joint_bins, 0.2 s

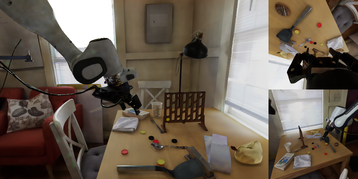R joints 3 8 -9 -134 15 167 -20, 609 -79 216, 42 0 -91, 0 100 -1, 88. Camera 187 -515 458, 70 68 -22, 69 -72 -3

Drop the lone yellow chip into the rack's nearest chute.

128 133 129 134 131 125 125 255
